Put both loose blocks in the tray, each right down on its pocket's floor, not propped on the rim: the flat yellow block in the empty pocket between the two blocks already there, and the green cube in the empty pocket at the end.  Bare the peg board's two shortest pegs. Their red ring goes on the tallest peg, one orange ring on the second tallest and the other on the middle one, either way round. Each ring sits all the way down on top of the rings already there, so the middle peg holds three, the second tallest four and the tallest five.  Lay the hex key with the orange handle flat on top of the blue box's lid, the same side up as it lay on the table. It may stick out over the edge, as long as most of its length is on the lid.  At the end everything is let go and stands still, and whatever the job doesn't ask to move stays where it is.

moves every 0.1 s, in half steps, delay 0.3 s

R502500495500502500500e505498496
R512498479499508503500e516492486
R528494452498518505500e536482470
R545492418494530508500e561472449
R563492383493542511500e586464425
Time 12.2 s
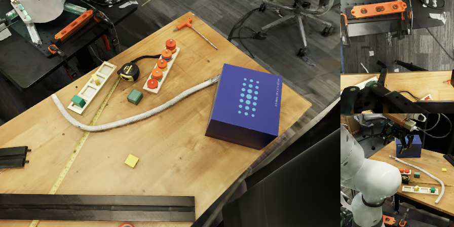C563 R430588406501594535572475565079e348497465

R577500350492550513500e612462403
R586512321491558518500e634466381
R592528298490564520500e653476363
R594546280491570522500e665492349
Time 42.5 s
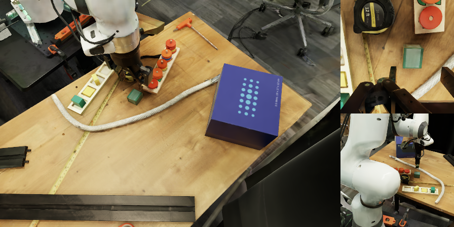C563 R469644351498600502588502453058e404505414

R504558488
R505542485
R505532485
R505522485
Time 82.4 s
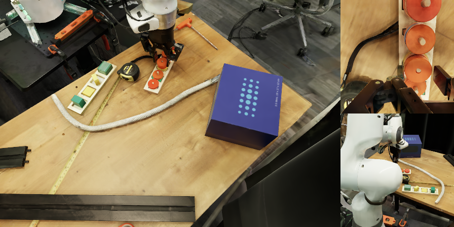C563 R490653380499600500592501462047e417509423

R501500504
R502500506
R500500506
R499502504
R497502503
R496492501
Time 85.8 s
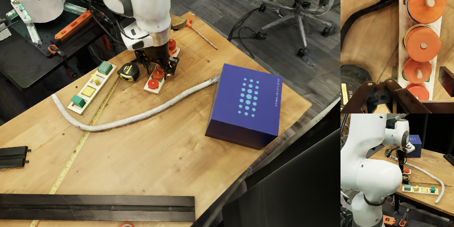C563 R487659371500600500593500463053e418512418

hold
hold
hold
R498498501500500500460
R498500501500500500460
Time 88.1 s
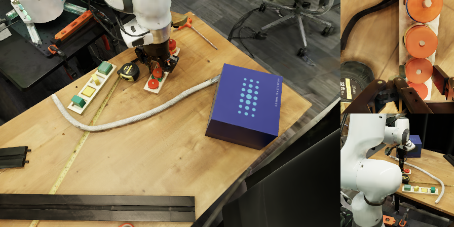C563 R487654371499600501593501463035e416510420

R527470584
R523488579
R519496567
R512500551
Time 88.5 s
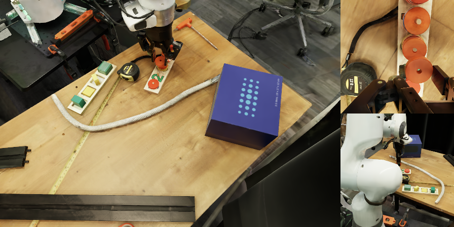C563 R490645379499600501594501465035e413506424

R510500539
R505502526
R505506520
R502506512
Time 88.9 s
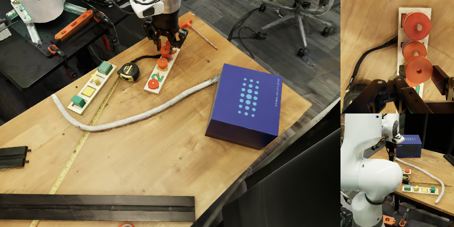C563 R493646388499600501594502465035e413505427

R503506508
R501506504
R503506503
R505504502
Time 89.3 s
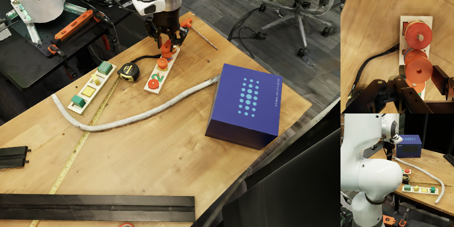C563 R494646390498600502594502465035e414505428

R505504502
R505504502
R505504502
R504504501
R504504499
R503502497
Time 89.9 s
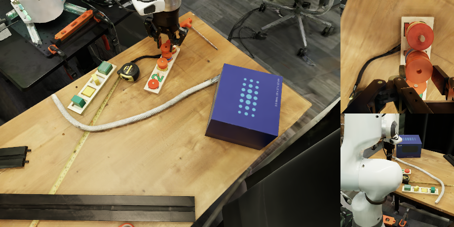C563 R493646390498600502593502464035e414505428

R501502496
R501502496
hold
hold
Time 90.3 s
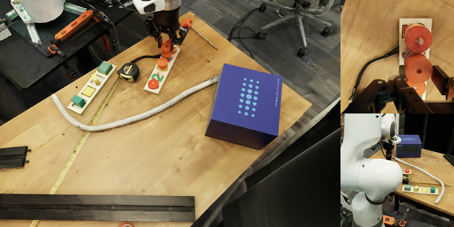C563 R494647391499600500593501463035e414505428

hold
hold
hold
hold
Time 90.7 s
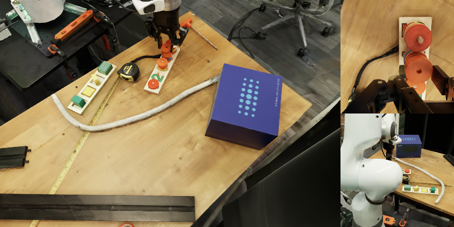C563 R494647390499600500593501463035e414505428

hold
R503502501
R502504499
R502504499
R502506499
R502504499
R502504499
R502504499
R502504499
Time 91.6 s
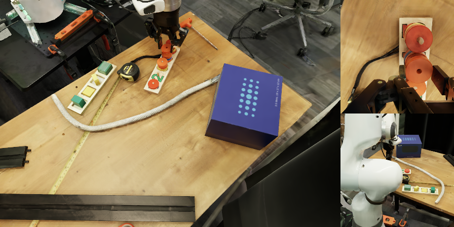C563 R494648390499600500593501463035e414505428

R502504499
hold
hold
hold
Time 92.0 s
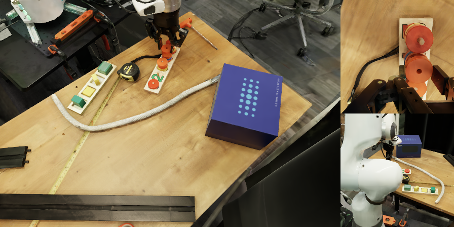C563 R494648390499600500593501463035e415506428

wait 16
R500502500
hold
R500504500
R500506500
R500508500
R502510499
R502508499
R502506499
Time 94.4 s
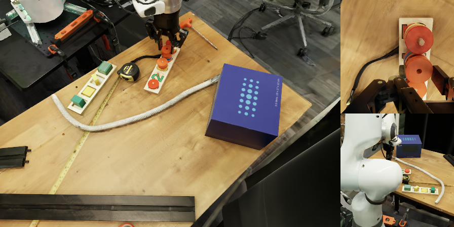C563 R494649390499600501593501463035e415506427

hold
hold
hold
hold
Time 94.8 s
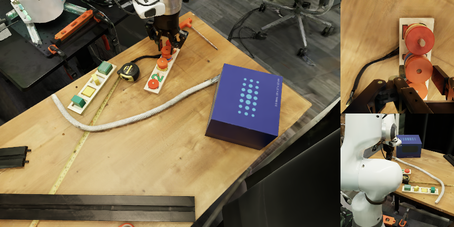C563 R494650390499600501593501463035e416507427

hold
hold
hold
R500504500
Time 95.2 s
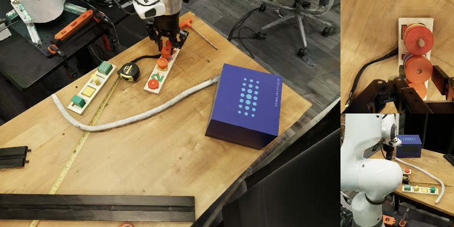C563 R494650390499600500593501463035e416507427

R500506500
R500506500500498500514
R500504500500498500513
R498502501500498500513
R500500500500500500508
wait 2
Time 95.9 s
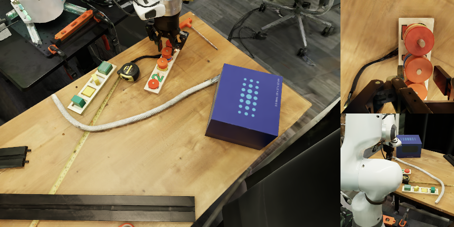C563 R494651390499600500593501463047e416507427

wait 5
R498492501
R498484501
R495474493500500500505
R491464486500500500505
R481464464
R469466447
R457474426
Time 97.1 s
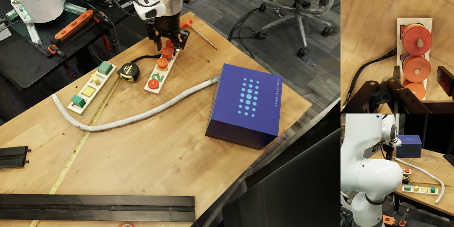C563 R495650390500600500593500463053e416507427

R450482414
R448490406
R450498405
R458514417505498502500
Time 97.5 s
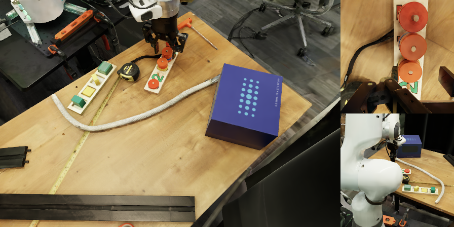C563 R492647380501600498593499463053e414506425

R467530431505498502500
R480546456507498502500
R491554474507500502500
R500552489
